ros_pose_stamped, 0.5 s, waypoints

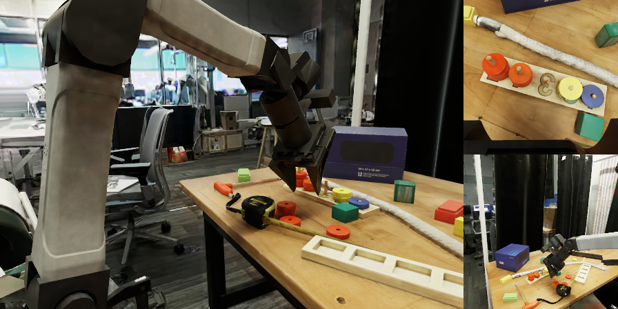R 434 62 51, 60 9 -79, 26 -96 8, 49. Camera 14 -326 234, 54 82 -20, 83 -55 -2
pose: {position: {x: 0.4335, y: 0.0615, z: 0.0511}, orientation: {x: -0.938, y: -0.135, z: -0.321, w: 0.004}}
gripper: {position: 0.0485}

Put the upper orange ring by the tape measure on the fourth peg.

pose: {position: {x: 0.4078, y: 0.0739, z: 0.0638}, orientation: {x: -0.925, y: 0.033, z: -0.378, w: -0.014}}
gripper: {position: 0.0486}
